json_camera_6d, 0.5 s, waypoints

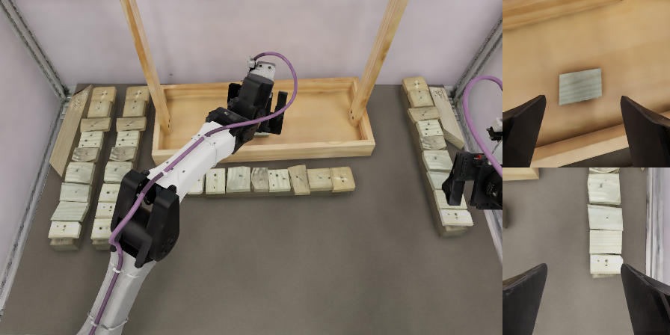R 429 34 763, 1 -33 94, 100 0 -1, 80. L 17 -130 978, 18 -37 91, 98 18 -12, 84. Camera 875, -1 -51 -86
{"right": {"position": [0.429, 0.034, 0.763], "rotation": [-0.001, -0.943, -0.333, 1.000, 0.002, -0.008], "gripper": 0.080}, "left": {"position": [0.017, -0.130, 0.978], "rotation": [0.120, -0.909, -0.399, 0.976, 0.183, -0.122], "gripper": 0.084}}

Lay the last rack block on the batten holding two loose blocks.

{"right": {"position": [0.429, 0.034, 0.763], "rotation": [-0.001, -0.943, -0.332, 1.000, 0.002, -0.008], "gripper": 0.080}, "left": {"position": [0.015, -0.133, 1.001], "rotation": [0.058, -0.906, -0.420, 0.992, 0.098, -0.074], "gripper": 0.085}}
